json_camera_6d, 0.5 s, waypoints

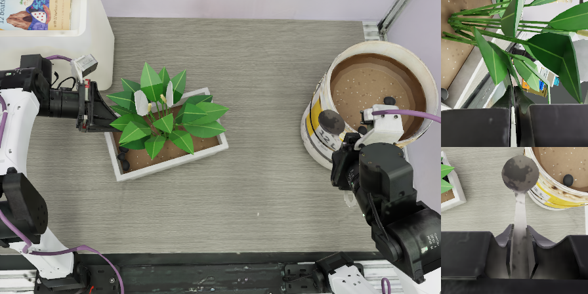R 227 16 751, -4 -57 82, 99 7 9, 15. L -221 -50 877, 91 4 41, 41 -25 -88, 0. Camera 1054, 4 -31 -95
{"right": {"position": [0.227, 0.016, 0.751], "rotation": [0.104, -0.818, -0.566, 0.994, 0.065, 0.088], "gripper": 0.015}, "left": {"position": [-0.221, -0.050, 0.877], "rotation": [-0.066, -0.968, 0.242, 0.411, -0.248, -0.877], "gripper": 0.000}}

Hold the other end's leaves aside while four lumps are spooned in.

{"right": {"position": [0.305, -0.038, 0.774], "rotation": [0.637, -0.579, -0.510, 0.758, 0.592, 0.275], "gripper": 0.000}, "left": {"position": [-0.222, -0.050, 0.877], "rotation": [-0.066, -0.968, 0.241, 0.411, -0.246, -0.877], "gripper": 0.000}}
